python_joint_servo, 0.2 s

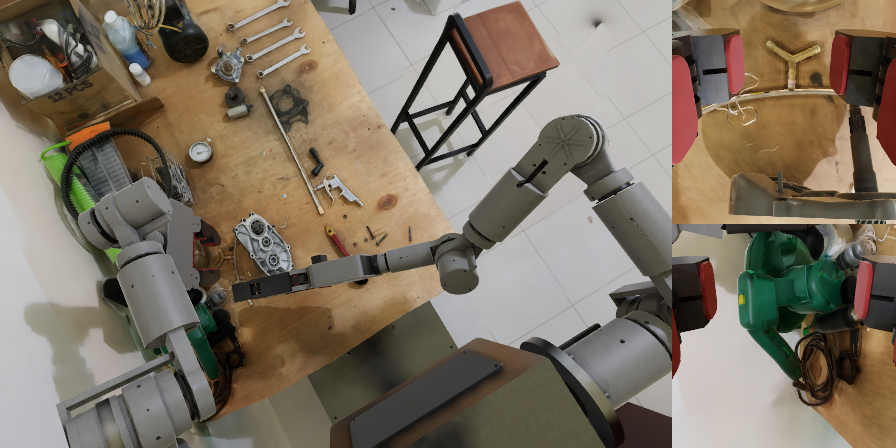R joints -7 88 133 105 138 42 -138, 385 194 165, 29 89 -34, -11 -32 -94, 106. L joints -33 110 113 -43 147 85 -62, 528 272 61, -2 -4 -100, 87 -49 0, 72. Camera 292 40 1056, 15 -9 -98, -49 -87 1
right.servo_j([-0.114, 1.536, 2.329, 1.825, 2.411, 0.739, -2.413])
right.gripper.move(0.106)
left.servo_j([-0.568, 1.915, 1.972, -0.756, 2.574, 1.477, -1.089])
left.gripper.move(0.072)

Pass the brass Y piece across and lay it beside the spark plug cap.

left.servo_j([-0.544, 1.919, 1.974, -0.722, 2.585, 1.483, -1.100])
left.gripper.move(0.071)
